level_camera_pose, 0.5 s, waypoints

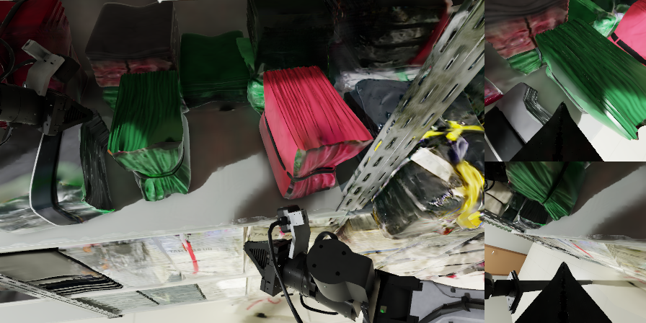R 17 497 157, -75 43 49, 64 64 42, 0. L -299 380 376, 45 73 52, 83 -13 -54, 0. Camera 574, 0 82 58, 100 -1 0
R504624289425543549564564542000 L425595344545573552583487446000

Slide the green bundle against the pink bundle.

R504624289424543549564564543000 L429622355541589521591462484000
